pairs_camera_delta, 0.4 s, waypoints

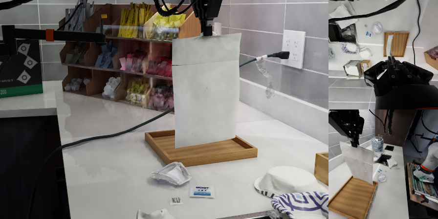R 102 -189 935, 7 96 28, -33 -25 91, 9. Camera 395, 0 -97 -26

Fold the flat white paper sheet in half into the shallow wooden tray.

position x=+1 y=+1 z=-1 rotation rx=-0.3 ry=+0.4 rz=+0.1 grip=-9
